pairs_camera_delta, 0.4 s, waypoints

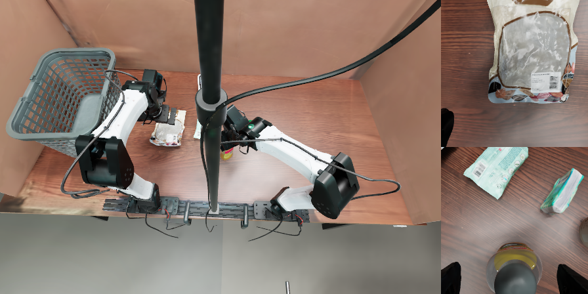R 25 -37 821, -25 0 97, 88 -42 23, 71. L -250 -110 841, -12 20 97, 99 10 10, 99. Camera 880, 2 -45 -89

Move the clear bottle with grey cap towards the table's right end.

R: position x=+4 y=+7 z=+8 rotation rx=-0.6 ry=+0.9 rz=-0.5 grip=-1 | L: position x=+0 y=+0 z=+0 grip=+1
